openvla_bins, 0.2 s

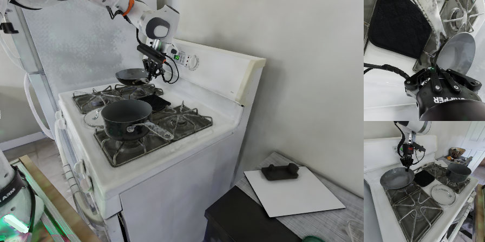R -171 -229 949, -39 70 61, -83 -55 10, 7. Camera 445, 4 -85 -53

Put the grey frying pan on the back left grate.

127 134 131 127 128 128 1
